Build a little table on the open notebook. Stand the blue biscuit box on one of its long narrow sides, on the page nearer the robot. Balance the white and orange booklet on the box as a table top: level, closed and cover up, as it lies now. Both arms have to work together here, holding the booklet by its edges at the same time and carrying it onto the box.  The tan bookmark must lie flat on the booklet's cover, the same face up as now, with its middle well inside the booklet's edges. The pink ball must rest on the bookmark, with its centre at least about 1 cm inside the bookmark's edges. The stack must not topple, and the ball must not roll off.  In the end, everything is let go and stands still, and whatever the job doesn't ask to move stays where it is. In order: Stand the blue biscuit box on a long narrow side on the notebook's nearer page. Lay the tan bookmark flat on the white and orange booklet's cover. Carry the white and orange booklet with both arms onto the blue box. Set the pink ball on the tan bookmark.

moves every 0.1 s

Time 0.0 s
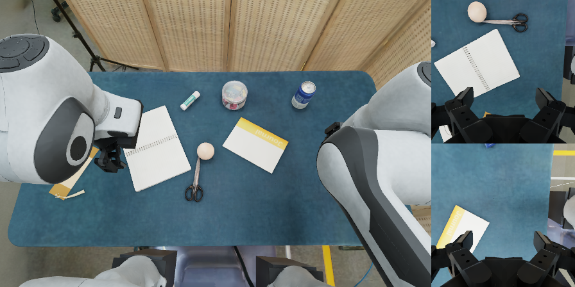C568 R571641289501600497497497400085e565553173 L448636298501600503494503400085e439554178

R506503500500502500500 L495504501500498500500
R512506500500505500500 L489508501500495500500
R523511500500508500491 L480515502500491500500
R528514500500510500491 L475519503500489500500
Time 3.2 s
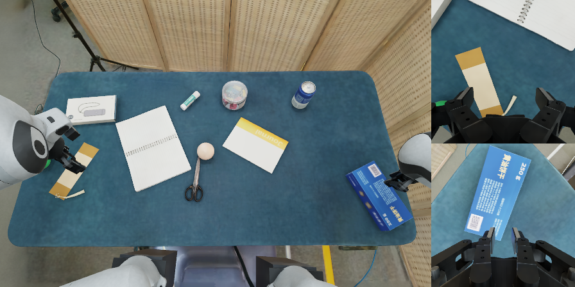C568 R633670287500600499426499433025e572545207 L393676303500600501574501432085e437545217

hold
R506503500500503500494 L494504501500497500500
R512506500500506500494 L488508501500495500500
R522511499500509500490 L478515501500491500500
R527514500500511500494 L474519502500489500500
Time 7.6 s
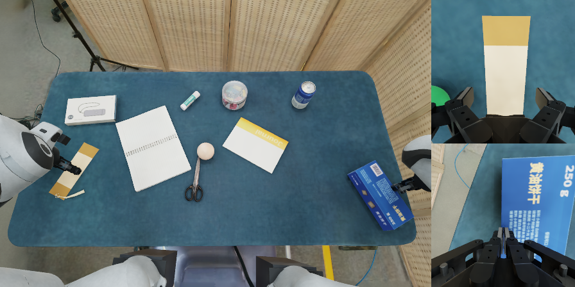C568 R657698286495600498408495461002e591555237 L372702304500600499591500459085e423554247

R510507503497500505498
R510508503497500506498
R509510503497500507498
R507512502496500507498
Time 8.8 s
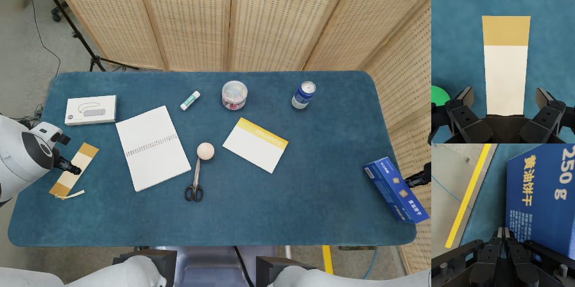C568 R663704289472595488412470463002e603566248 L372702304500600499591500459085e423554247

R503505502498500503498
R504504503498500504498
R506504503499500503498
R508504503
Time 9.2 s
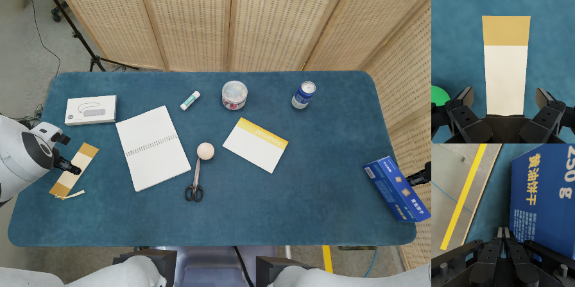C568 R665706290469594487413466464002e606570250 L372702304500600499591500459085e423554247

R510502504
R510500504
R511489504
R509480503
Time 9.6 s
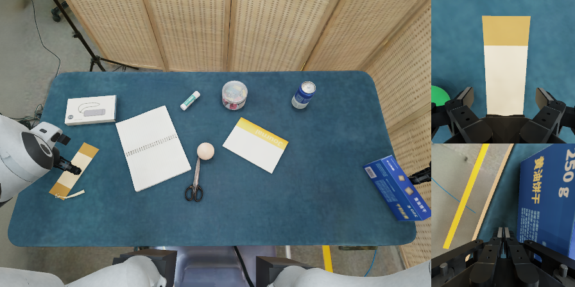C568 R669704292469594487413466464002e607571250 L372702304500600499591500459085e423554247

R507470502500500498514
R504467500501500494510
R497471497503500490524
R492476496504500488515
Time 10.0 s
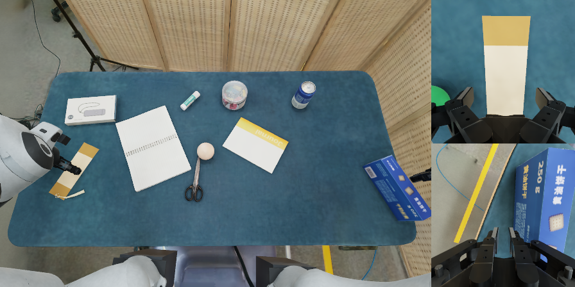C568 R671691293478597491411476462019e601563244 L372702304500600499591500459085e423554247

R491480494504500488531
R493480494504500488522
R491480493504500488531
R487482493503500489522
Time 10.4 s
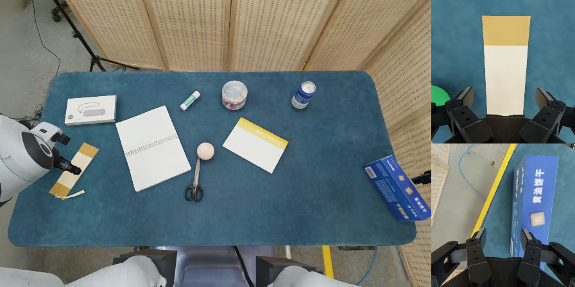C568 R667682291494600498408494461054e592554235 L372702304500600499591500459085e423554247

R483491492502500493529
R484498492501501497520
R488501492500501498512
R491499494
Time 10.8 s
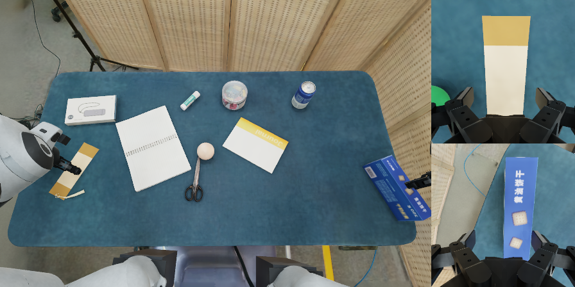C568 R662681289499600500408499462078e587551228 L372702304500600499591500459085e423554247

R492498497
R493501496500500499506
R495502496500500499506
R493502496500500499505
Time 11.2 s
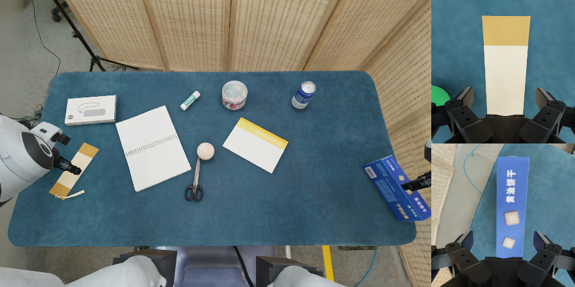C568 R659681287500600500408500461084e585550226 L372702304500600499591500459085e423554247

R493500497
R493500497
R496500498
R499500498
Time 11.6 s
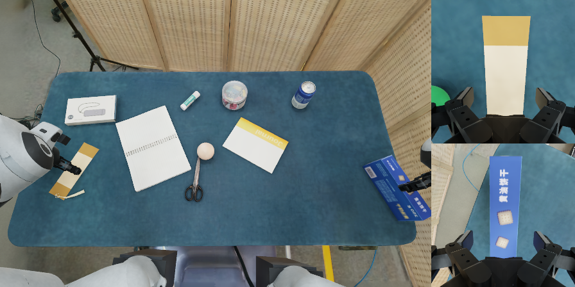C568 R657681287500600500408500461084e584549225 L372702304500600499591500459085e422554247

hold
hold
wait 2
R500505499 L500507499
R499511499 L500513499
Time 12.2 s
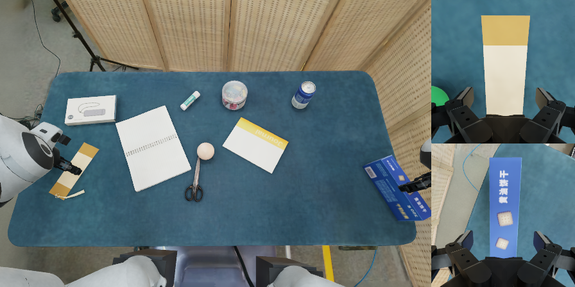C568 R657682286500600500408500462084e584549226 L373703304500600499591500459085e422555248

R500520499 L500519500
R501526500 L500520502
R501523500 L500514502
R501517500500501501500 L499509501
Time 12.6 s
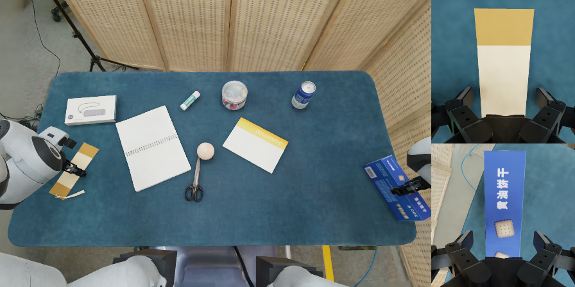C568 R657691285500600499408500462084e587551231 L373710304500600499591500459085e420558253

R500509501 L498503501501500500467
R501506501 L499501501501500500467
R501504502501500500460 L499501501500500500471
R501502501501500500460 L501502499500500500479
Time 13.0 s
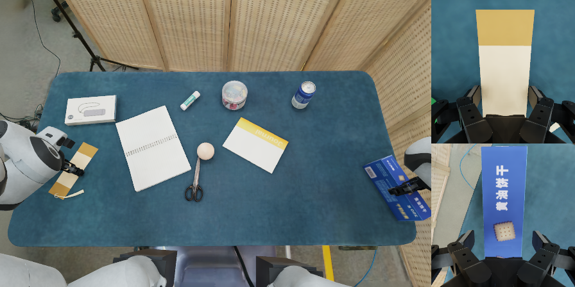C568 R657693286500600500407500463076e588552233 L372709305500600500591500459066e419558252

R500501500500500500460 L502505499499500500486
R500501500500500500460 L502505499499500500486
R499501501500500500460 L502500499499500500486
R500500501500500500460 L502495499
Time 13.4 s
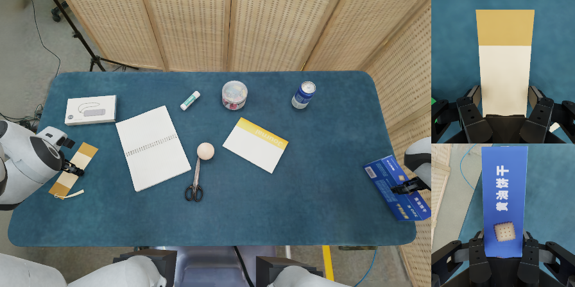C568 R657693286500600500407500462042e588552232 L372709304500600500591500459066e420557252

R500496500500500500460 L502485499
R500492500500500500460 L500477499
R500492500500500500460 L500483498
R500484499500500500460 L500489498
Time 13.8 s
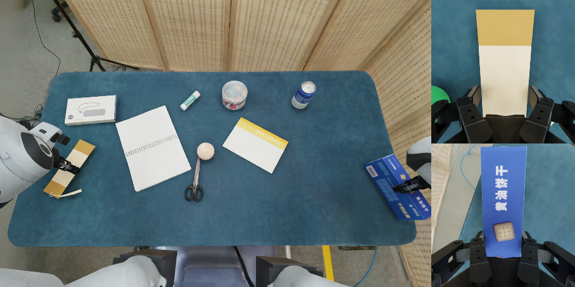C568 R657691286500600500407500462040e587551231 L373702304500600500591500459066e423554246

R500478499 L500492499
R500478499 L500492500
R499485500 L500496499
R500494499 L499502499
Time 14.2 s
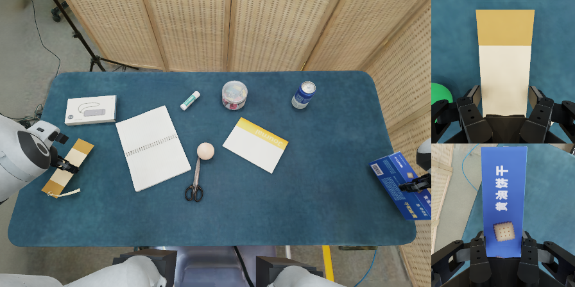C568 R657684286500600500407500462039e585550226 L373700304500600500591500459066e424553245

R500494500 L499502500
R501494500
R501495500
hold
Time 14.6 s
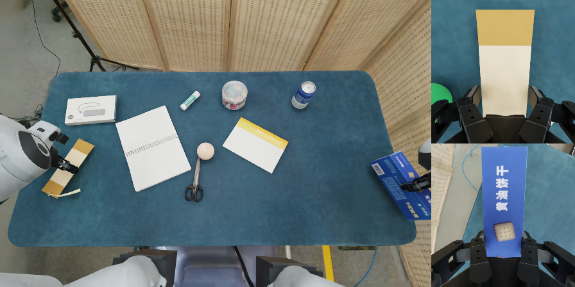C568 R657683286500600500407500463039e585549226 L373700304500600500591500459066e424553245

hold
hold
hold
hold
hold
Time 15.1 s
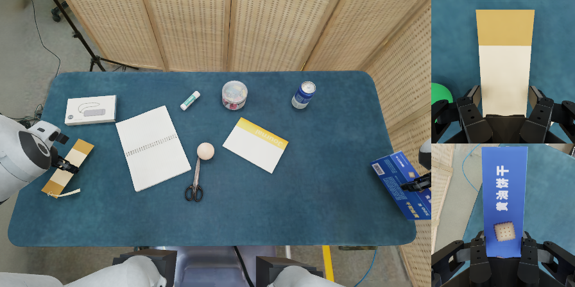C568 R657683286500600500407500462039e584549225 L373700304500600500591500459066e423553245

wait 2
R496494500
R492488501
R482482502500498500490
R475482502500496500490
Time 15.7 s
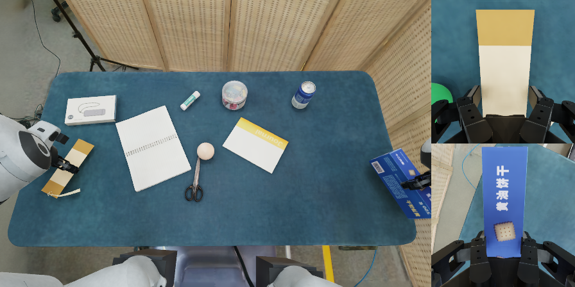C568 R652677286500600500408500460039e581548221 L373700304500600500591500459066e423553245

R469489503500495500490
R467495504500494500490
R466500504500493500490
R465501504500493500490
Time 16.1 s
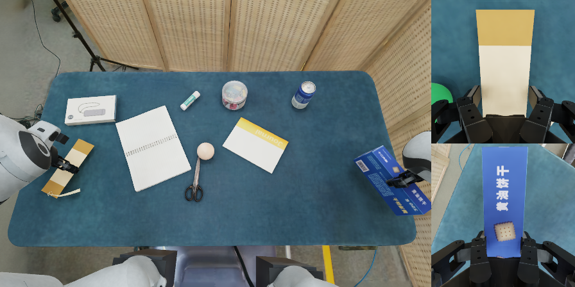C568 R638675288499600499412499452038e576546213 L373700304500600500591500459066e423553245

R466500504500493500490
R466501504501493499490
R466500505501493499490
R466500504501492500490
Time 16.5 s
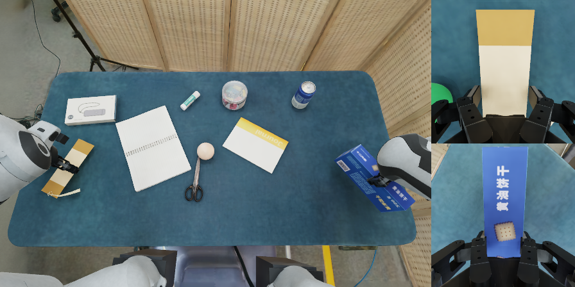C568 R624675290500600500418500442038e572545208 L373700304500600500591500459066e423553245

R466500504500492500490
R467500504500493500490
R465501504500493500490
R465500504500493500490
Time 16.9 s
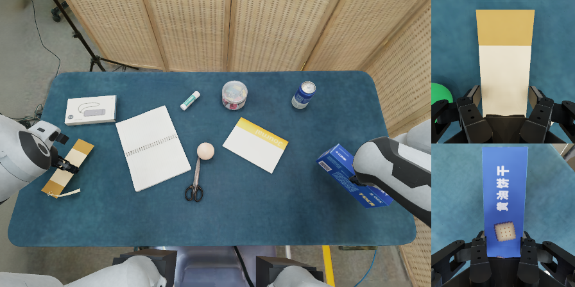C568 R610675291500600499426500433037e569545204 L373700304500600500591500459066e423553245

R465500504500493500490
R466500505501493500490
R466500505501493501490
R465500505501493501490
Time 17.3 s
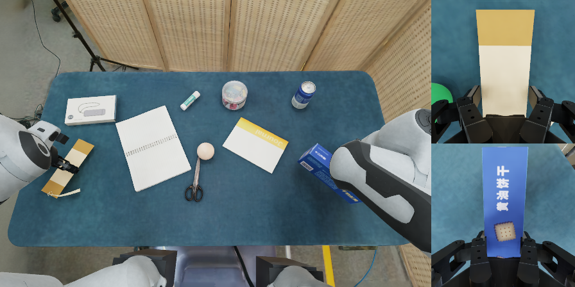C568 R596675293500600500433500425037e567545200 L373700304500600500591500459066e423553245

R465500504500493500490
R465500504500493500490
R466500504500493500490
R466500505500493501490
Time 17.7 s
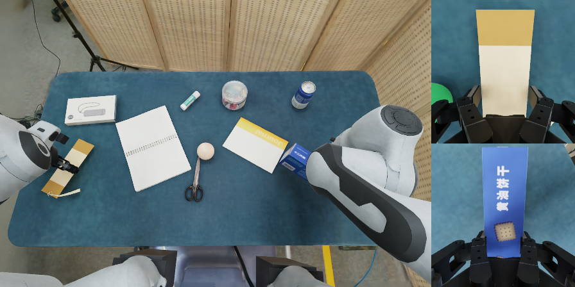C568 R581675295500600499442500418037e566546199 L373700304500600500591500459066e423553245

R465501504500493500490
R465501504500493500490
R465500504501493500490
R466500505501493501490
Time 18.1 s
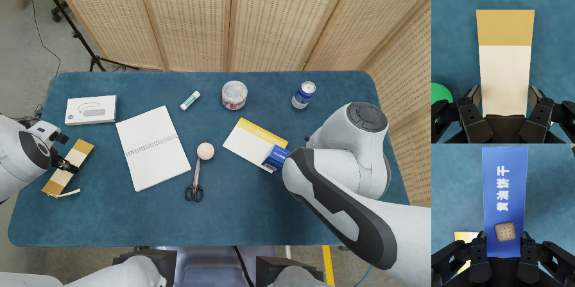C568 R567675296501600500452500412037e565546199 L373700304500600500591500459066e423553245

R466500506500493501490
R466501506500493500490
R465501506500493500490
R465501505500493500490
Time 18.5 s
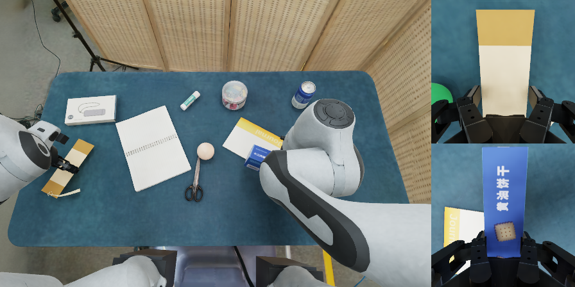C568 R552675298501600500462500408037e564545202 L373700304500600500591500459066e423553245

R465501506500493501490
R466501506500493501490
R465501506500493501490
R465501505500493500490
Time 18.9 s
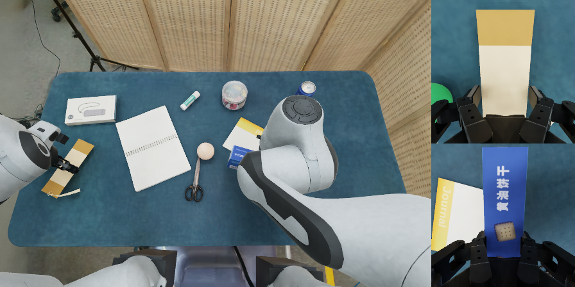C568 R538675300500600500473500404037e563545206 L373700304500600500591500459066e423553245

R465501506500493500490
R465501506500493500490
R466501506500493500490
R466501505500493500490
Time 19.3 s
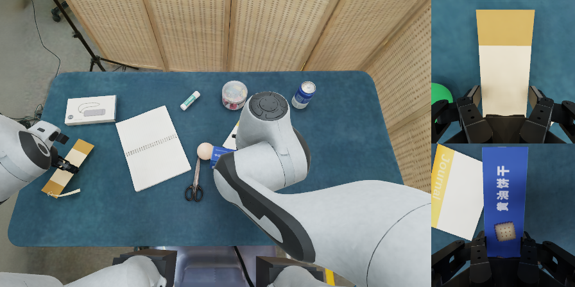C568 R524675302501600500483500401037e560546211 L373700304500600500591500459066e423553245

R466501505500493500490
R466501506500493500490
R466501506499493500490
R465501506499493500490
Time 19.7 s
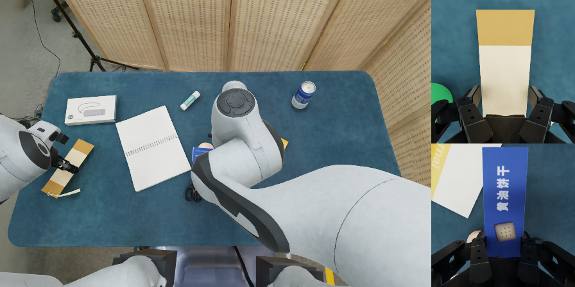C568 R509675304501600500494500400037e557546218 L373700304500600500591500459066e423553245

R466501506499492500490
R465501505500492500490
R466501505500493500490
R466501505500493500490
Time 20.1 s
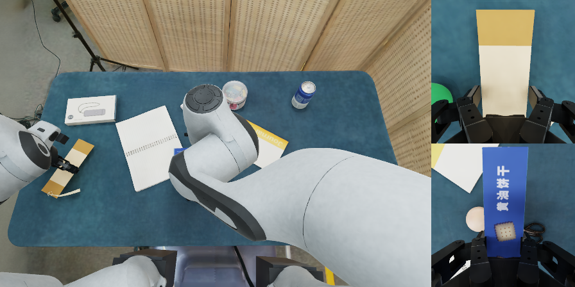C568 R495675305501600500506500400037e554548225 L373700304500600500591500459066e423553245

R465501505499493500490
R465501505499493501490
R465501506500493500490
R466501506500492500490
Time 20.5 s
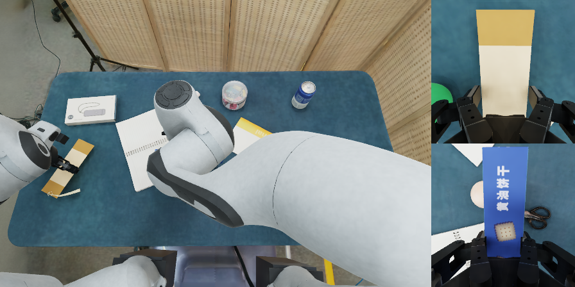C568 R481675307500600500517500401037e550551233 L373700304500600500591500459066e423553245

R464501505500493500490
R465501505499493500490
R466500505499493500490
R465501505499493500490
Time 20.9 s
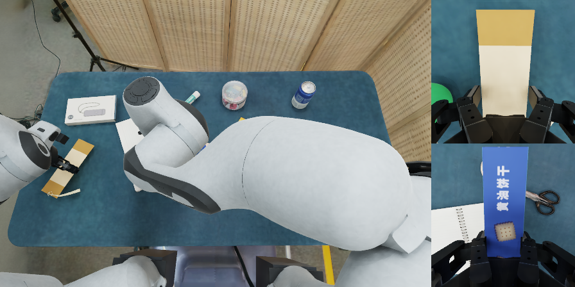C568 R467675309501600500527500404037e545555240 L373700304500600500591500459066e423553245

R465502506500492500490
R465505505500492500490
R468513504500493501490
R474518504499495500490
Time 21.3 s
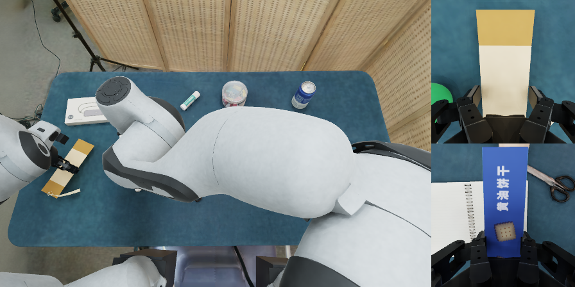C568 R453678310501600500537500407037e539561247 L373700304500600500591500459066e423553245

R485515503
R491514503500499500490
R496514501
R495518500500499501490
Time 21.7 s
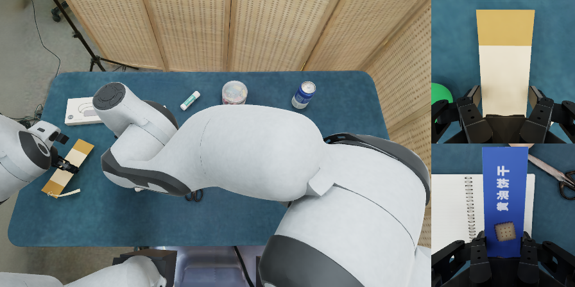C568 R450684311501600500539499408037e536565251 L373700304500600500591500459066e423553245

R495514501
R497509501
R498506500
R498509499
